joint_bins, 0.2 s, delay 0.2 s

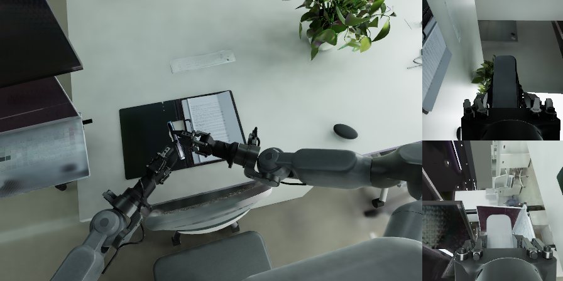R joints 0 36 -73 99 156 0 -30, 531 22 289, 56 83 -2, -3 -1 -100, 45. L joints 50 -41 12 -105 -131 11 8, 491 27 290, 65 -76 -3, 6 1 100, 66. Camera 121 23 1092, 41 -11 -90, -27 -96 0

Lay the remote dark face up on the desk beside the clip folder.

129 123 128 126 128 121 126 0 133 135 126 125 127 128 133 193
